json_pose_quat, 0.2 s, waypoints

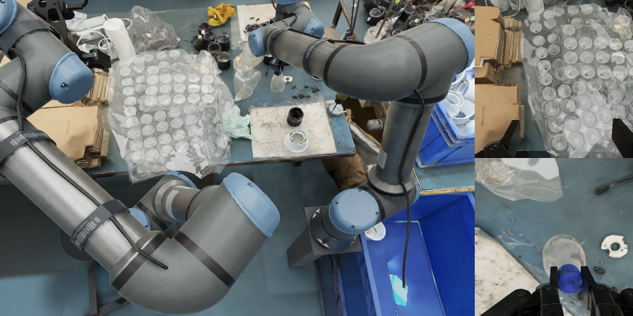R 616 -208 129, -1 -1 -100, 76 -65 0, 24. L 373 363 430, 49 0 -87, 0 -100 0, 88. Camera -194 24 961, 46 -3 -89, -9 -100 -1
{"right": {"position": [0.616, -0.208, 0.129], "rotation": [0.001, 0.909, 0.417, -0.005], "gripper": 0.024}, "left": {"position": [0.373, 0.363, 0.430], "rotation": [0.001, 0.968, 0.002, 0.253], "gripper": 0.088}}

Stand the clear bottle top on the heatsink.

{"right": {"position": [0.615, -0.208, 0.137], "rotation": [0.001, 0.911, 0.413, 0.000], "gripper": 0.020}}
